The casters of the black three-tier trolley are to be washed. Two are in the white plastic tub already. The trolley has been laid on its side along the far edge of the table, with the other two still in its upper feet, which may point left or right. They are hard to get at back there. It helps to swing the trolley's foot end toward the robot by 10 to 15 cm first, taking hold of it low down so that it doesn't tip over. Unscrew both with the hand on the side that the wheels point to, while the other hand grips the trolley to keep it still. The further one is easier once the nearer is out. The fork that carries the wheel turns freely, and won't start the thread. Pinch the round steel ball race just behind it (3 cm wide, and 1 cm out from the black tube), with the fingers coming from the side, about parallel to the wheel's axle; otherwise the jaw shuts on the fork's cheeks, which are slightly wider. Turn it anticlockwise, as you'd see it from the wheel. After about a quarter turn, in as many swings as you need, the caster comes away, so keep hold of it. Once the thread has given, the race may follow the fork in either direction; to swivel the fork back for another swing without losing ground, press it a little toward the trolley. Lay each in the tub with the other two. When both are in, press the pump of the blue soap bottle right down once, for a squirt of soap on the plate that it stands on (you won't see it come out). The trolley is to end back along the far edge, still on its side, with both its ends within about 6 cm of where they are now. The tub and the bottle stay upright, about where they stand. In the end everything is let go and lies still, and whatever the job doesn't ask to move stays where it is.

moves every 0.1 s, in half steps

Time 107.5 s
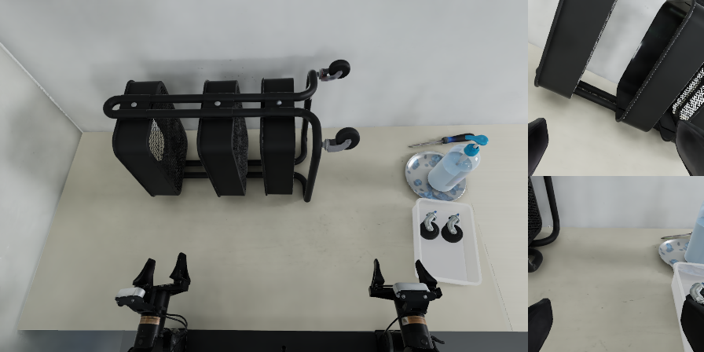C563 R577715296502529596600499498100 L429708298503515599590457504100

R495496506495498506474 L511504506496506499460
R490490510490498510474 L520506510491512498460
R479474524483496522488 L541510519483522500470
R471458536482496531500 L557508528480528500490
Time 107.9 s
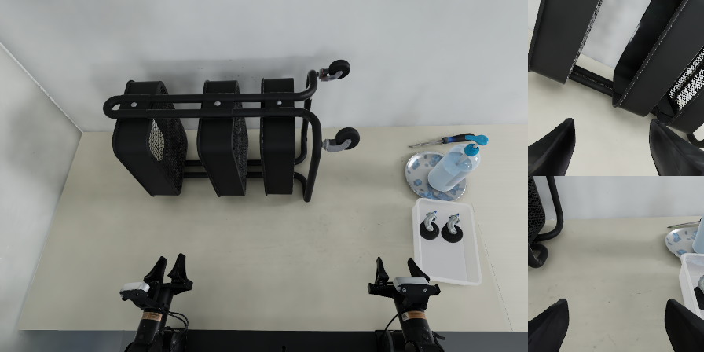C563 R575715298499537593600505499075 L433712299511525596590457501057

R463448545483498540500 L569504535479532502500
R460444550486500545500 L577504538479534502500
R460444550489502544500 L580504540480532503500
R460446550491504541500 L581506541484528505500
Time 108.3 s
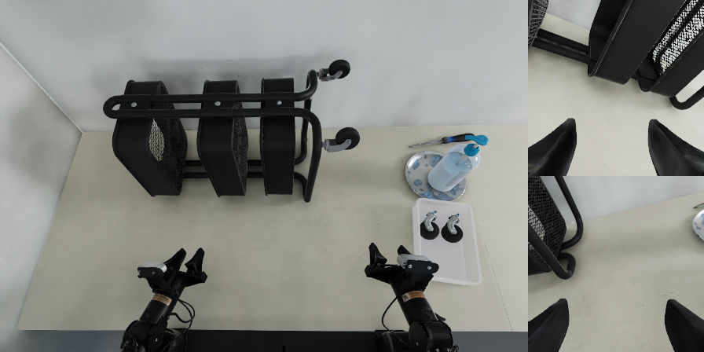C563 R569707305488545588596529498075 L445715304529540587590458489056

R467454540495504534500 L568504536488522503500
R470456540497506530500 L568504536491518506500
R473456540498506529500 L574506538492518507500
R471454541500506527500 L577506541496518509500
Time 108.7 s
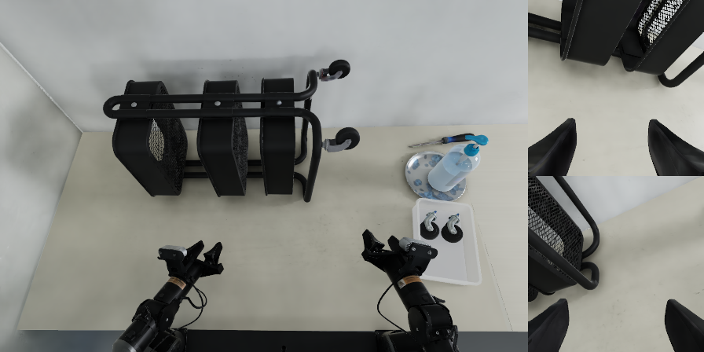C563 R564702311482547587588546493075 L457718310538549579590461481056

R470452543501508528500 L579506542500514510500
R470452543500508530500 L577508543502512511500
R470454543500508530500 L575510544502510511500
R470454543501506528500 L575512544504508511500
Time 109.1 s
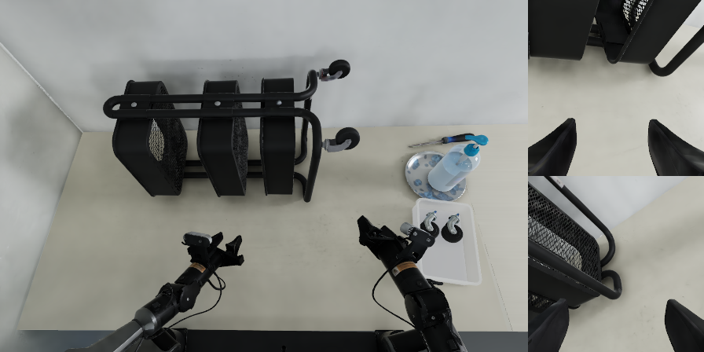C563 R559696317479546586579560487075 L470722316541554574591467474056

R469454542500506530500 L577512543508506513500
R469454542500508530500 L576512545510506513500
R469452542500508533500 L575510544510502513500
R469452542500508533500 L576512542513502512500
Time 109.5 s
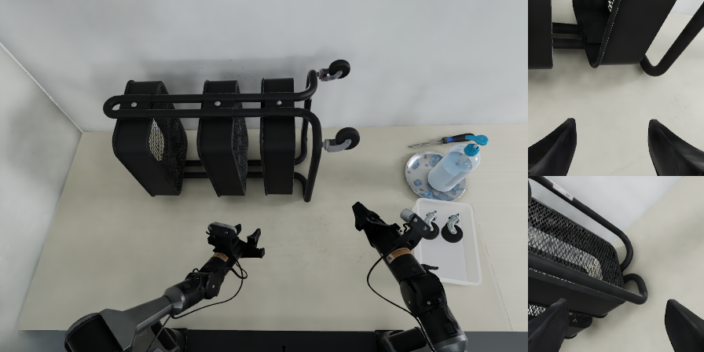C563 R554691323475544586566572482075 L482725322539554574592475469056

R470454540501506528500 L576512542513500512500
R467454540502508531500 L575514544515496514500
R467454540500508533500 L576512542518496513500
R469454542500508533500 L574512541518494513500
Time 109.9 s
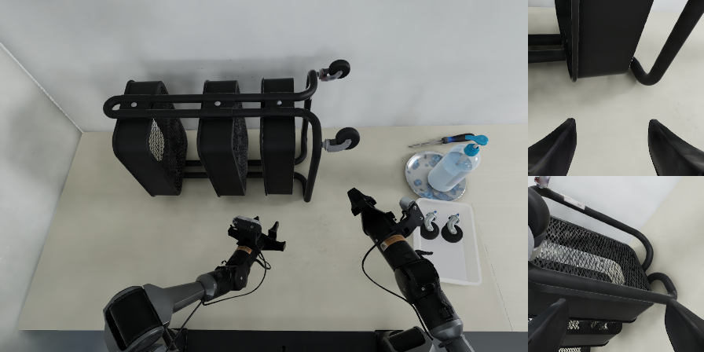C563 R550685329472542587552582477075 L495729329535552578594484468056

R470454540501506528500 L573512543519492512500
R468454539502506531500 L574514541519490512500
R468456539500506533500 L573514540519490512500
R468454539500508533500 L573514540518488509500
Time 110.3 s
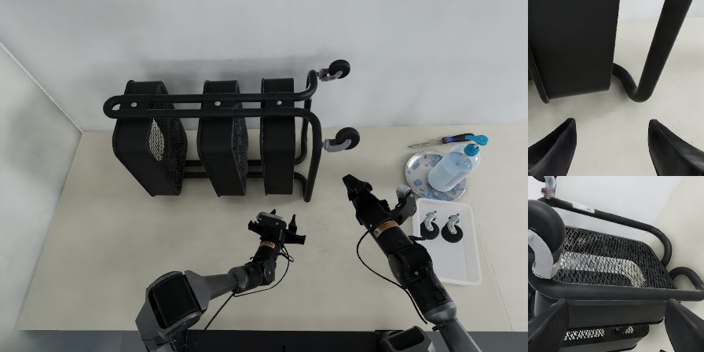C563 R545681335470540587537589472075 L508733336528547584596494471056

R468454539500506533500 L569512537518486509500
R471458536500506530500 L563510533517484508500
R478466526503504520500 L545506524514488505500
R478466526502504521500 L534504518510490503500
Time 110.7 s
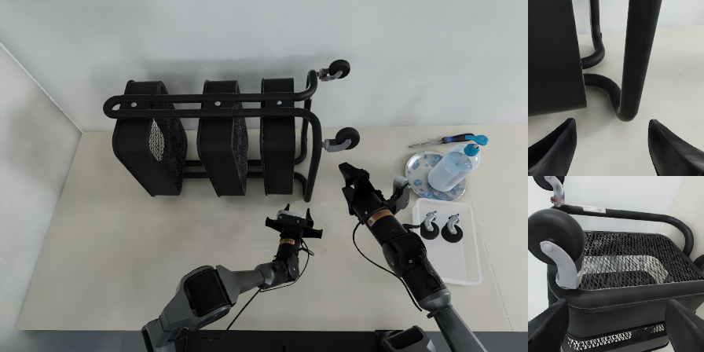C563 R541676340468537587521593468075 L518736341521541589597500477056

R478466529503504520500 L526502515509490502500
R477466528503502520500 L526500512509492502500
R479468524504502518500 L521500508506494502500
R483472520504502515500 L518500506506494502500
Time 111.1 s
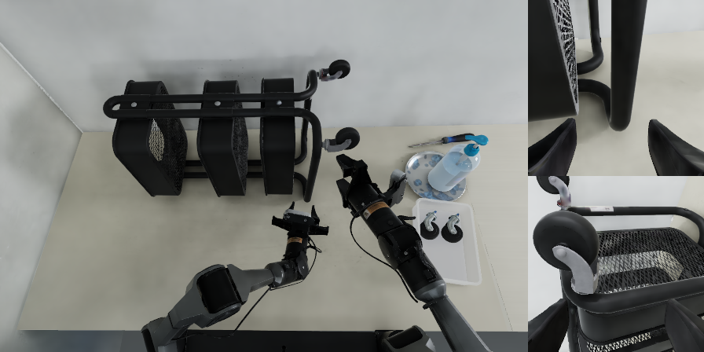C563 R538673343466535587511594467075 L521737344517538591598502481056

R488476513504502511500 L510498503504496501500
R488478513504500508500 L506496499
R488478513504500508500 L504494498
R485476516504500511500 L504494498
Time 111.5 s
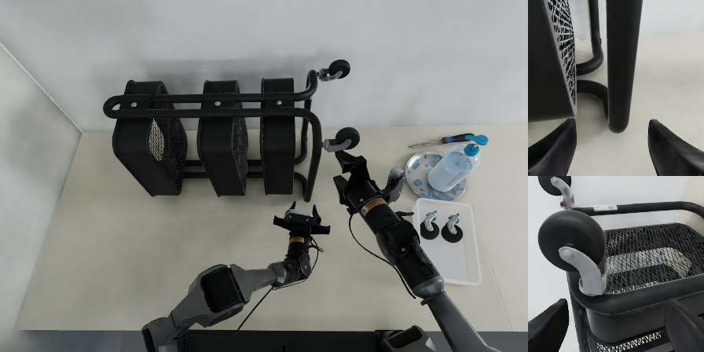C563 R537672345466534588505594466075 L522737344516538591598502482056

R485476516504500511500 L504494498
R488478513504500508500 L502496497
R491480508504500505500
R494484505
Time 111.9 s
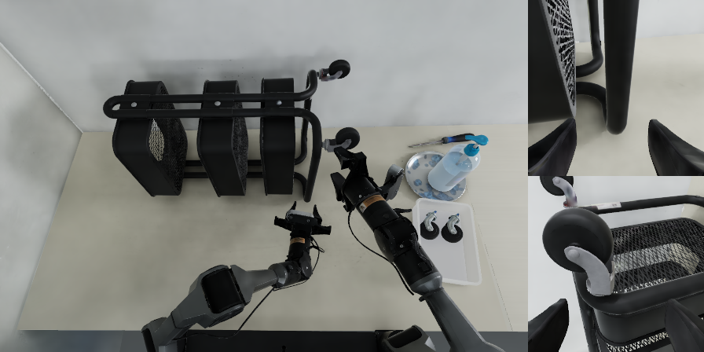C563 R536670346465532588501594466075 L523736344516537592598502482056

R494486505
R495488504
R496490505
R498492503
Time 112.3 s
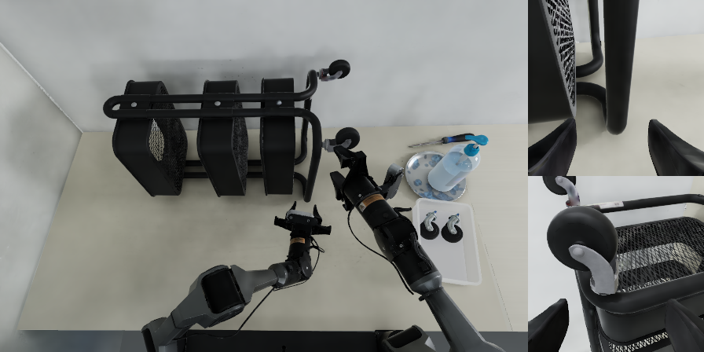C563 R536670346465532588501594466075 L523736344516537592598502482056

R498494503
R499494502
R499496502
hold
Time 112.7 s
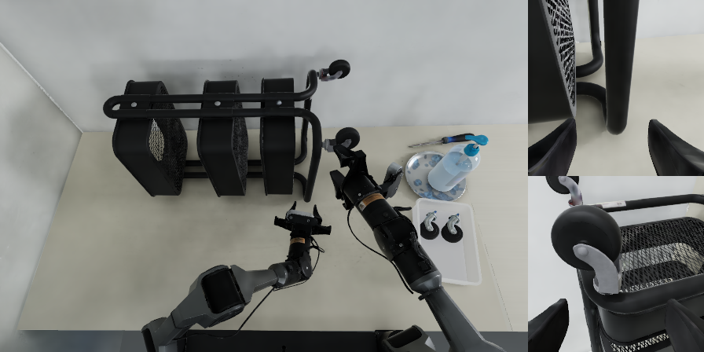C563 R536669347465531588501594467075 L523736344516537592598502482056

hold
hold
hold
R497500508496500502500 L505502516
R492498517492500501500 L513502532
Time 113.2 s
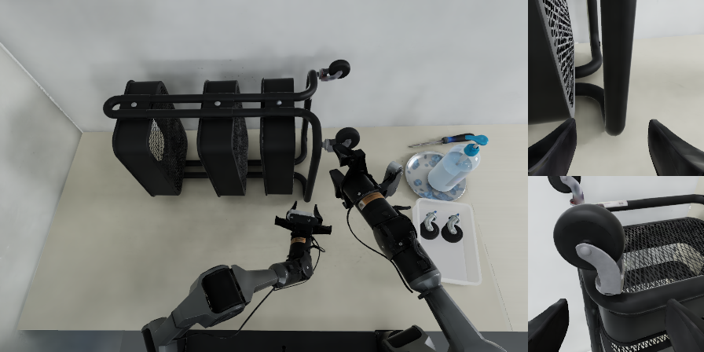C563 R535668348464531588501595468075 L524736345516536592598502482056

R488498529484500501500 L516506552
R490504533480502500500 L515512559
R492508527480502500500 L510514550
R498514523484502498500 L509518542
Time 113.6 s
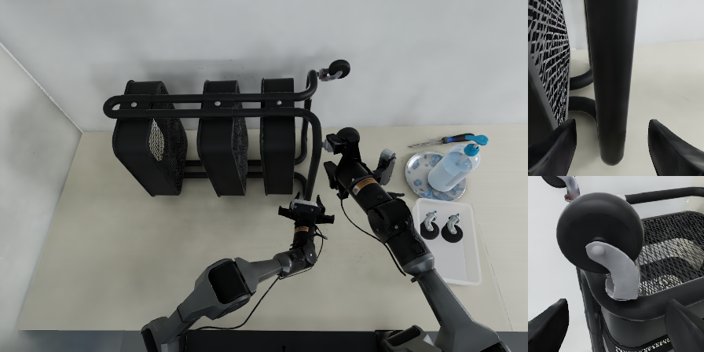C563 R532667353464537586501592461075 L526737353515535592599502483056

R499516522488502499500 L506516535
R500516520490502500500 L507516530
R501516518493502500500 L504512521
R502516514 L502508514
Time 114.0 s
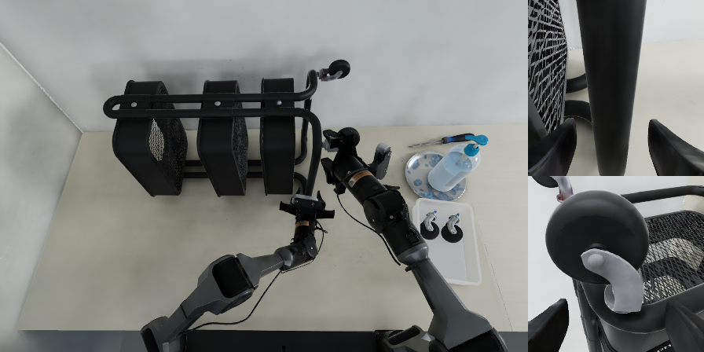C563 R530669356464539584501591458075 L526739357515536592599502483056

R502516514 L503506510
R502512514 L502504507
R502508514 L502504507498502499460
R502506514 L501504506498502499460
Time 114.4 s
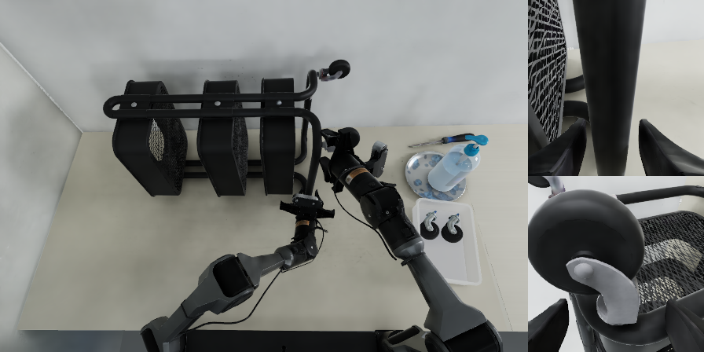C563 R529671358464541584502590457075 L527740358515536592599502483032

R503504510 L501502506498502499460
R505502506 L501502506498502499478
R505500504 L502502504497504500479
R505500504 L503502502497504500479
R506500502 L504502501
R504500501 L504502501
R504500501
R504500501
hold
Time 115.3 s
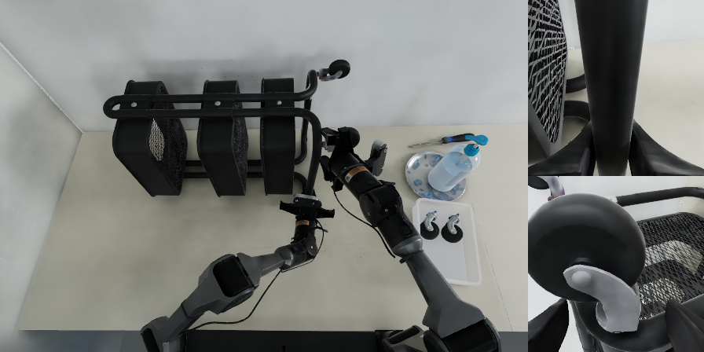C563 R530671359464541584501590457075 L527740358515536592599502483023

hold
hold
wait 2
R500500500502500501500
R500500500503500500500
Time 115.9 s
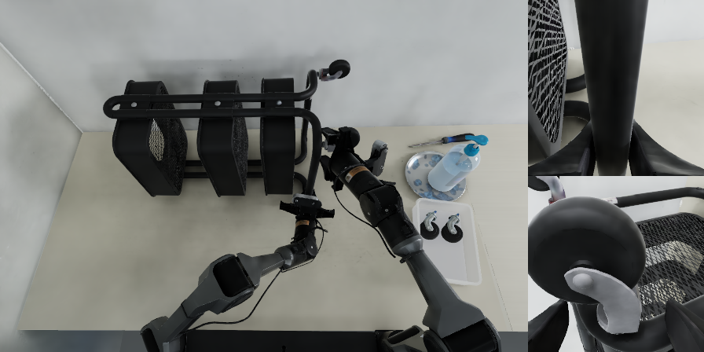C563 R530671360465540584501590457075 L527740358515536592599502483023

R500500500503500500460
R500504500503500500460
R500504497501498498460
R500502497501498498460
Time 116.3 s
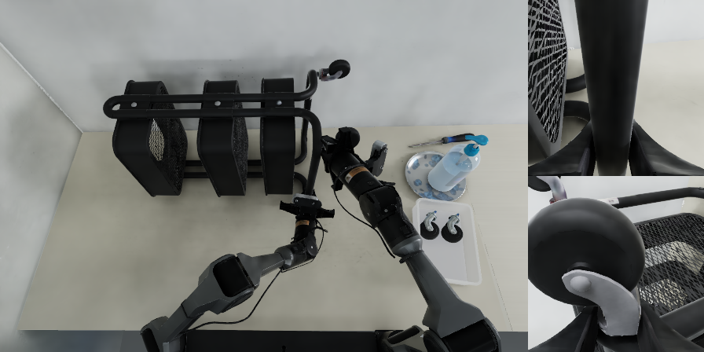C563 R530671360465540585501591458028 L527740358515536592599502483023

R500498497506498499472
R500498497513500500472
R500498500526500499472
R498496499538500499490
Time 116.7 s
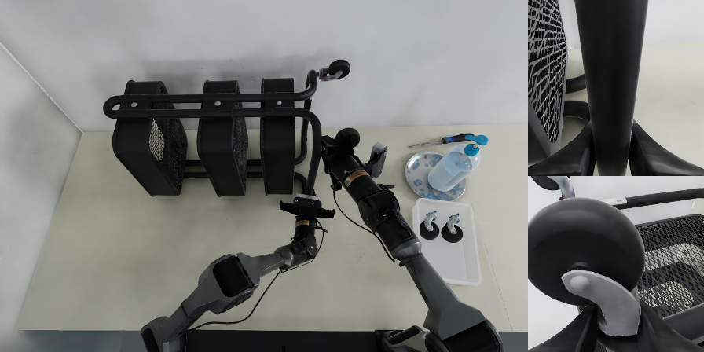C563 R530671360464532588500594466028 L527740358515536592599502483023

R498496499544500498490
R498496499550500497490
R503496500550502497490
R501496498550502497490
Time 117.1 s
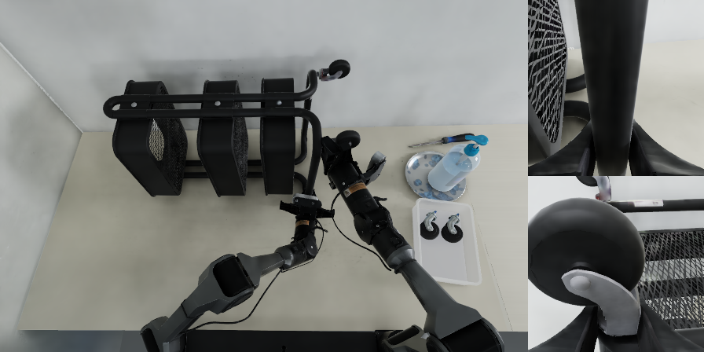C563 R530670360464507593500600493028 L527740358515536592599502483023

R498496499550500497490
R498496499550500497490
R498496499550500497490
R500496497552500497490
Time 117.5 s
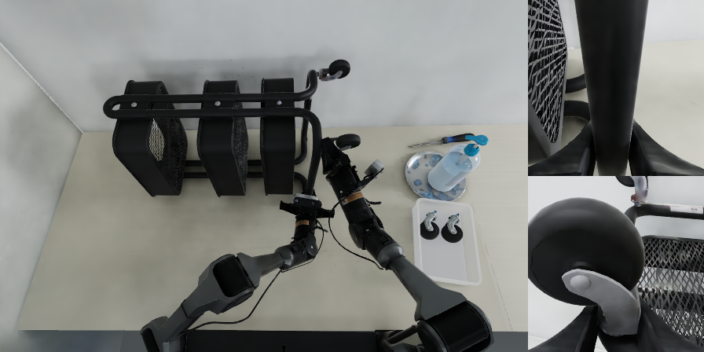C563 R530670360464481591500598520028 L527740358515536592599502483023

R501496498545500497490
R498496499540500497490
R500496500525500496490
R500496500515500496490
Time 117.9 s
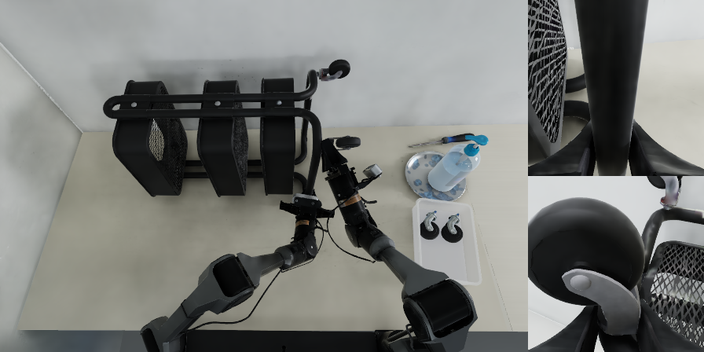C563 R530670360464464586501592538028 L527740358515536592599502483023

R500492497507500498540
R500486493504500498540
R502480491503500500540
R503476490503500500524
